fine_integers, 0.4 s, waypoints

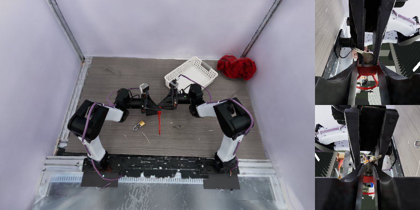R 271 9 175, -2 100 -1, 9 -1 -100, 17. L 245 16 173, 0 -100 -1, 2 -1 100, 34. Camera -138 22 933, 48 0 -88, 1 -100 1
27111,887,17490,-15785,-837,-552,1702,24506,1552,17291,15795,174,-132,3378

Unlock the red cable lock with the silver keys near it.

27475,710,17296,-15695,-846,-649,1620,24360,1547,17348,15798,119,-161,0
